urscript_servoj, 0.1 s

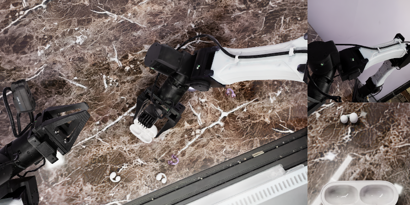R joints 56 133 84 -9 -53 -53, 205 75 30, -42 75 -51, 87 49 1, 68. L joints -13 84 19 79 65 -67, 251 184 229, 20 -97 10, -58 -4 81, 40. Camera 124 88 753, 17 -7 -98, -38 -93 0
servoj([0.9718, 2.3166, 1.4613, -0.1614, -0.9246, -0.9221]) # right
rq_move(72) # right
servoj([-0.2233, 1.4738, 0.3336, 1.3846, 1.1350, -1.1717]) # left
rq_move(147) # left

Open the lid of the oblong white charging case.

servoj([0.9783, 2.3736, 1.4867, -0.1511, -0.9637, -0.9377]) # right
rq_move(83) # right
rq_move(145) # left
